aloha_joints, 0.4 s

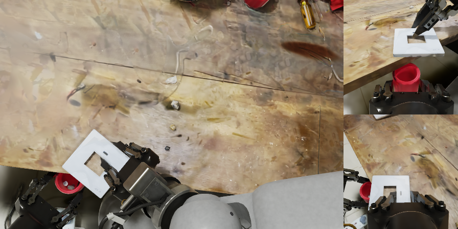R joints -16 82 -77 92 82 -23 51, 307 212 13, 39 43 -82, 77 -63 3, 30. L joints 98 -51 -24 -84 -14 -12 27, 257 282 -63, 59 -49 -64, -64 -77 0, 54. Camera 289 203 847, 10 -12 -99, -2 -99 12
[1.704, -0.897, -0.422, -1.469, -0.251, -0.206, 0.469, 0.62, -0.272, 1.423, -1.343, 1.607, 1.424, -0.404, 0.892, 0.34]

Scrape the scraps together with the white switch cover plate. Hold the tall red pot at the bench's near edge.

[1.704, -0.897, -0.422, -1.467, -0.251, -0.208, 0.469, 0.15, -0.227, 1.380, -1.317, 1.682, 1.458, -0.446, 0.900, 0.00]
